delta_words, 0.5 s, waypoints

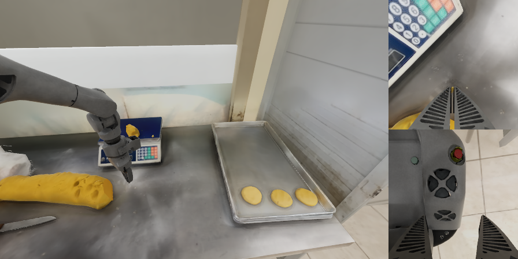R 254 1049 -75, 0 100 -2, 100 0 1, 119. L -303 617 455, 0 100 0, 79 -1 -62, 5. Base. Camera 648, 0 59 81, 100 0 0

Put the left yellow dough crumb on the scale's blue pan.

R right 0 close 1 L left 7 up 53 away 9 tipaway 1 close 1 B500500500
